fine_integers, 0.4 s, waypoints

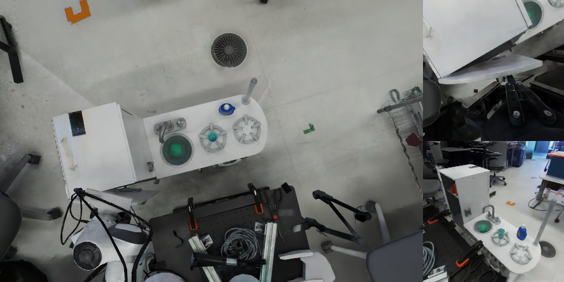R 405 386 421, 19 8 -98, -41 -90 -16, 0. Camera 497 21 1503, 7 -1 -100, -19 -98 -1
40467,38567,42122,-29350,6544,-2520,0

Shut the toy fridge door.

44332,39068,41619,-29152,10282,-560,0
